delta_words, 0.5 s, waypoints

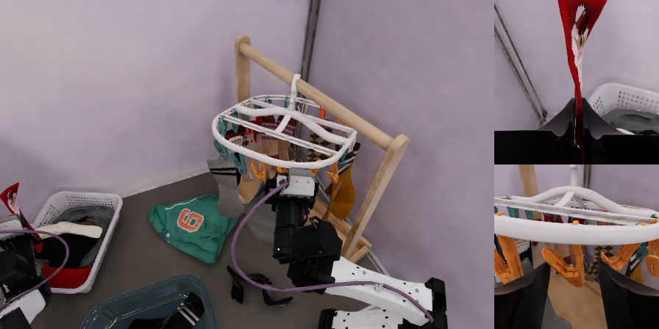R 91 550 458, 10 -20 97, 99 -1 -11, 50. L -660 776 487, -44 -21 87, 87 13 47, 5. Camera 1013, -1 74 67, 100 1 0

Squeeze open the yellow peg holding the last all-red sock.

R left 1 tipaway 0 open 1 L right 25 down 50 away 30 tipnear 19 cw 4 tipleft 12 close 5
